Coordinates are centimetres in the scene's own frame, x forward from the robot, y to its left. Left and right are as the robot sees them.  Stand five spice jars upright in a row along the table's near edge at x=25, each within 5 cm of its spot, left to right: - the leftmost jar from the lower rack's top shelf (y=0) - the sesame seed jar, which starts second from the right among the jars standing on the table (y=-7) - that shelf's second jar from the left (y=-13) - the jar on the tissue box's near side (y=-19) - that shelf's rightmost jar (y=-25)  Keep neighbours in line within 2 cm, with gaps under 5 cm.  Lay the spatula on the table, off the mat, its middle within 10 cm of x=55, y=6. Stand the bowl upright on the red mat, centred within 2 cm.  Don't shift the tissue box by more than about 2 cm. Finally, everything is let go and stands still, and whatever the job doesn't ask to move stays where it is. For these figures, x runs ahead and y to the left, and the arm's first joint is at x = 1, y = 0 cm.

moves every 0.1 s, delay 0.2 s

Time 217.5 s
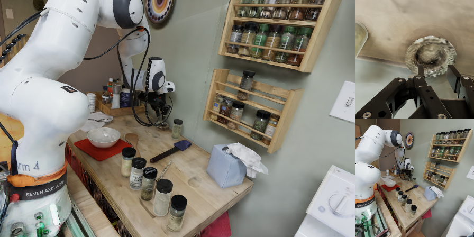C521 R490607523519594528417500556033e442485414

R506521509500500499481
R508527513500500499491
R509532516
R509533519
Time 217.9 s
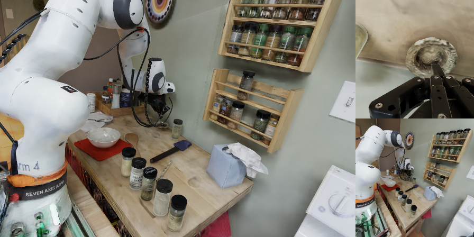C521 R491608523519594528418500557000e442486415

R508531516
R506529513
R503523508
R501519505
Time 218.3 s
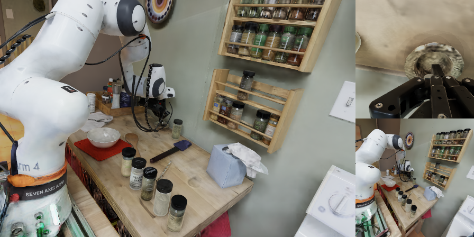C521 R492616525519594528418500557000e444490419

R499513502
R498509500
R497507498
R496507495
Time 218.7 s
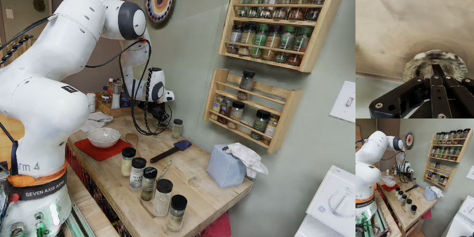C521 R492620525519594528418500557000e444492421

R495506493
R494505491
R494503491
R494502491
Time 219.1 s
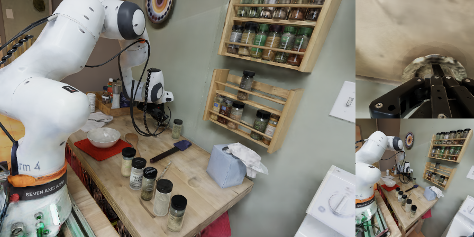C521 R491621524519594528417500556000e443492421

R495500492
R496500492
R497500494
R497500495
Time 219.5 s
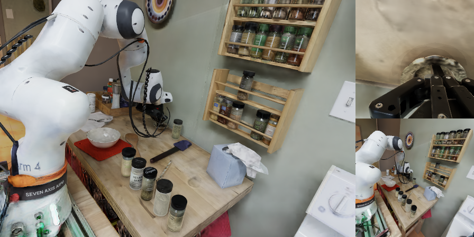C521 R490621523519594528417500556000e443492421

R497500496
R497500496
R498500497
R499500498
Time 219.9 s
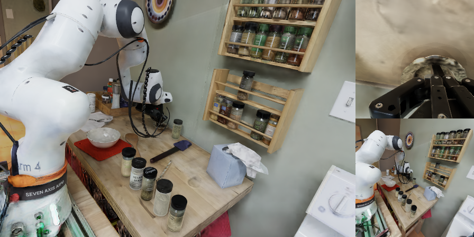C521 R489621522520594528417500556000e442491421

hold
hold
hold
hold
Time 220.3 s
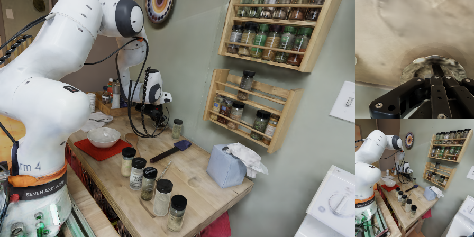C521 R489621521520594528417500556000e442491420

hold
R500499501
R500497501
R501490503
R502483504
R501470501
R499460498
R488451486497499501540
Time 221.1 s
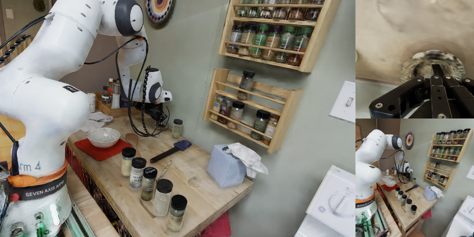C521 R489618522520593529418500557000e441489419

R478446475497499501540
R469447466497499501540
R464449459497499501540
R467458461496500501540
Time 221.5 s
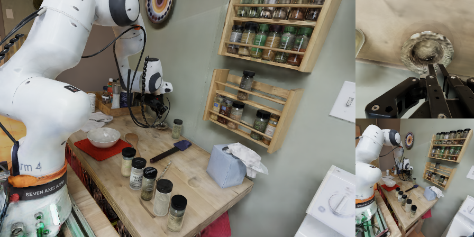C521 R487605522520593531418499557015e438483413

R473466464496500501540
R483477472497499500532
R491486480497499499524
R498494486497499499515
